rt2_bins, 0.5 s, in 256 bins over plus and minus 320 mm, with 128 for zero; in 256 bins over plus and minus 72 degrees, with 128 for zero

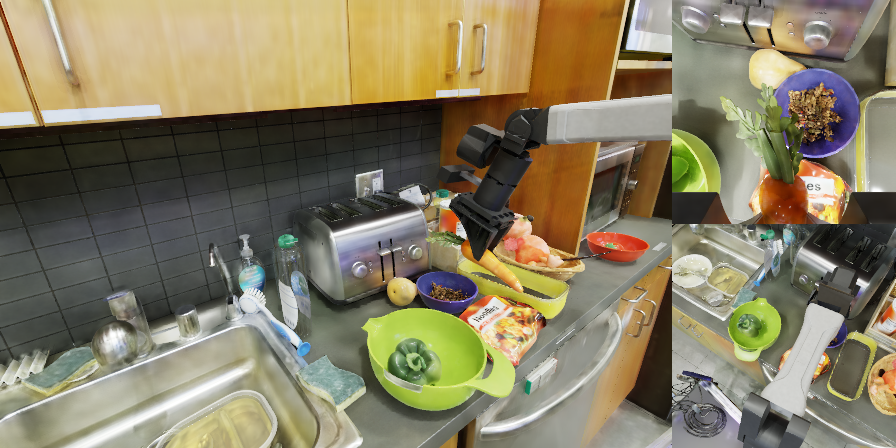R 425 69 176, 36 15 -92, 11 -99 -12, 29. Camera 79 613 469, 80 -49 -34, -54 -84 -7

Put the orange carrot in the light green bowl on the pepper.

0 120 180 122 129 112 126 193
